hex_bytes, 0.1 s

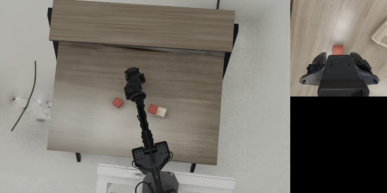R -39 1238 211, 0 100 1, 29 1 -96, 50. Camera 1303, 0 99 13, 100 0 0

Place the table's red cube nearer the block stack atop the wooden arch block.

800800800800800800014
